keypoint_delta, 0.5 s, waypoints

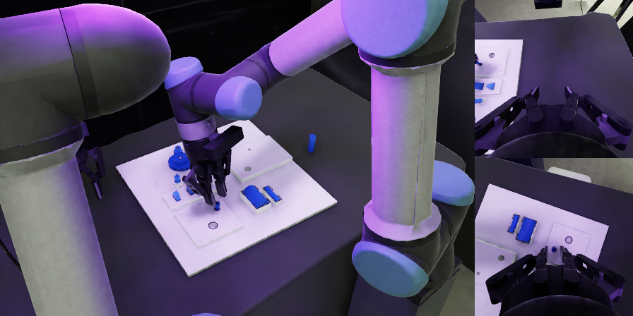R -49 772 781, 20 97 -16, -62 0 -79, 28. L -321 743 735, 26 88 -40, -85 0 -53, 57. Camera 835, 0 65 76, 100 0 0

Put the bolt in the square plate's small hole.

R603490641498501509495502500 L500500500496500498504500502
